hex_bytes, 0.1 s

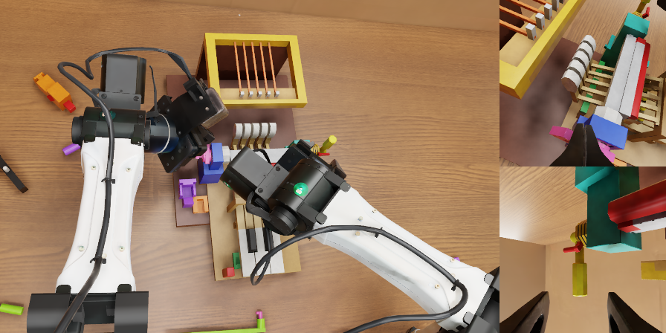R 276 661 225, 54 55 64, -77 3 63, 45. L 86 684 252, 75 62 24, 44 -18 -88, 0. Camera 860, 22 93 28, 97 -23 0

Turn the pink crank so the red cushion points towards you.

7FC7FF7FD800800800856800800800800800800FFF
